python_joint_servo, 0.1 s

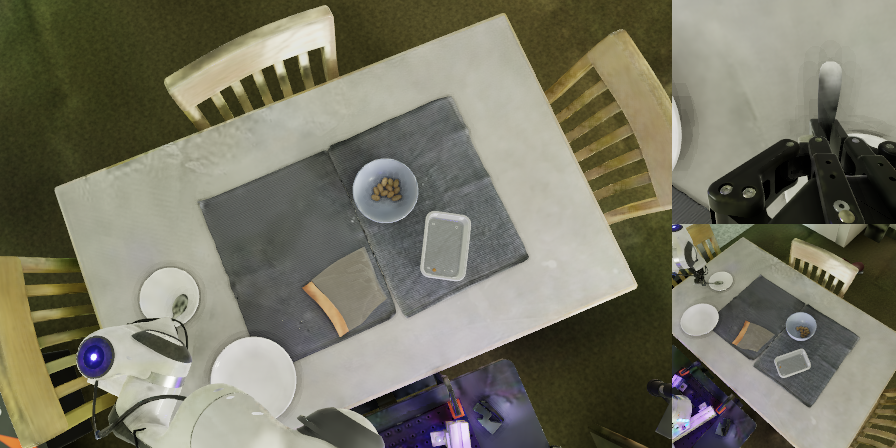R joints 28 42 13 -97 -14 139 94, 525 426 44, 1 -1 -100, 73 68 0, 11. Camera 451 32 1294, 13 -5 -99, -38 -93 0
arm.servo_j([0.490, 0.741, 0.221, -1.689, -0.248, 2.423, 1.643])
arm.gripper.move(0.011)

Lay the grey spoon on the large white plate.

arm.servo_j([0.456, 0.589, 0.244, -1.921, -0.228, 2.496, 1.636])
arm.gripper.move(0.000)
